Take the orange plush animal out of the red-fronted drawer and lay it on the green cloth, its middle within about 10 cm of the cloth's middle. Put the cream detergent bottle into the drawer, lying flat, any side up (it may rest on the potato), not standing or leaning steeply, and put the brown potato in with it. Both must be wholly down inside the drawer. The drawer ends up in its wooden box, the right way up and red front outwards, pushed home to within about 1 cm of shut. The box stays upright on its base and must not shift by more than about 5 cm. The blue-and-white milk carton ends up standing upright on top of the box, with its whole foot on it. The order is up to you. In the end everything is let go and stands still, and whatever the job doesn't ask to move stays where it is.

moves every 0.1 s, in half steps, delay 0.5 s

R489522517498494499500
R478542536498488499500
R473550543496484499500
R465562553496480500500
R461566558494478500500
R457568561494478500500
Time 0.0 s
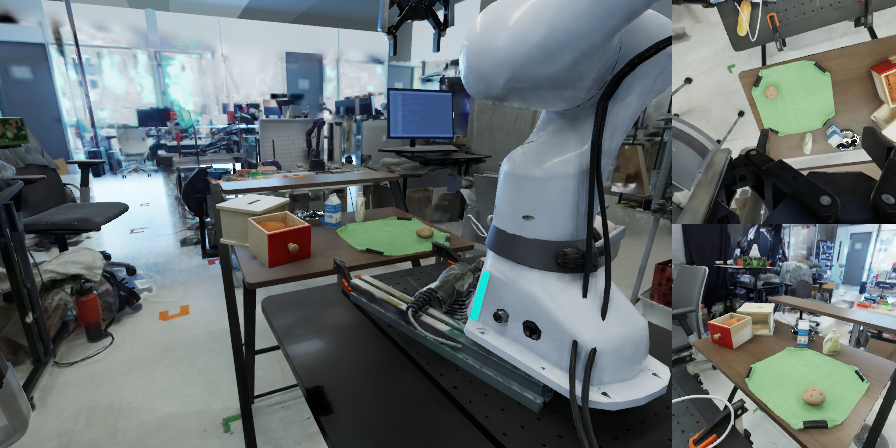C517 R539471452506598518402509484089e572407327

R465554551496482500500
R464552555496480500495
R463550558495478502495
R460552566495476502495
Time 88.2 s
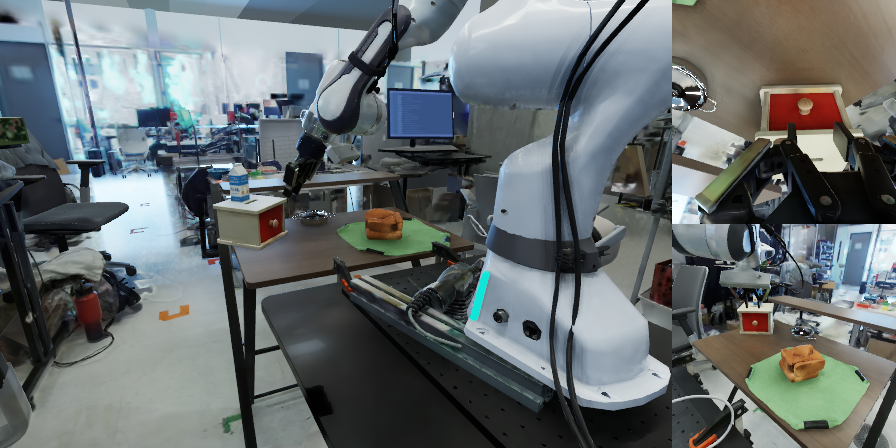C517 R467549482457589517461499408042e566425416

hold
hold
hold
hold
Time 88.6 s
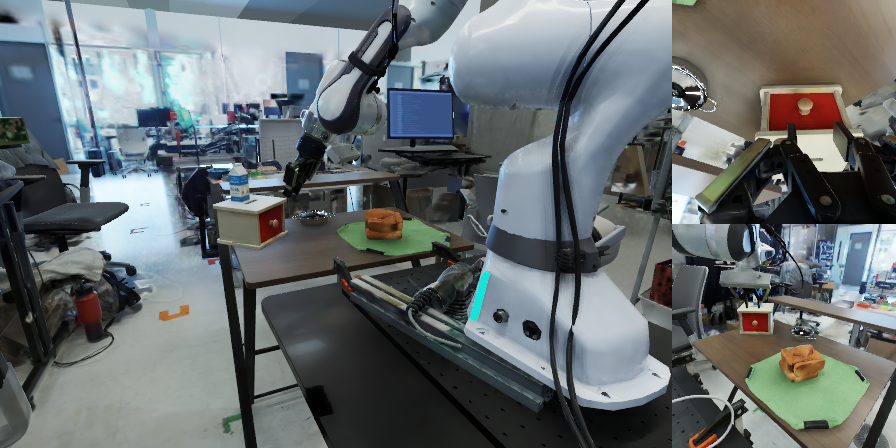C517 R467549482457589517461499408042e566425416

done
